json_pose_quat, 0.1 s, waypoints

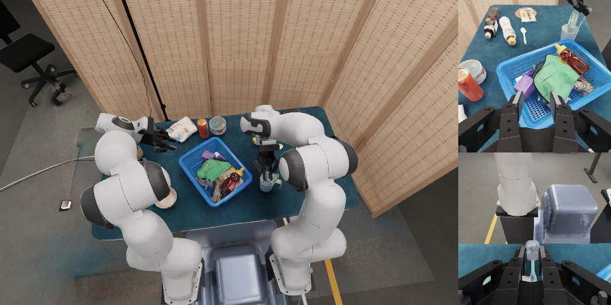R 334 -179 194, -80 0 -61, -2 100 2, 15. L 504 259 280, 4 -76 -65, -100 -5 0, 35. Camera -166 21 1248, 53 -2 -85, -8 -100 -2
{"right": {"position": [0.334, -0.179, 0.194], "rotation": [0.444, 0.014, -0.896, -0.005], "gripper": 0.015}, "left": {"position": [0.504, 0.259, 0.280], "rotation": [0.290, 0.657, -0.626, 0.304], "gripper": 0.035}}

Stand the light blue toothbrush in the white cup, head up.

{"right": {"position": [0.338, -0.184, 0.186], "rotation": [0.441, 0.022, -0.897, 0.009], "gripper": 0.000}, "left": {"position": [0.503, 0.259, 0.280], "rotation": [0.293, 0.657, -0.625, 0.302]}}
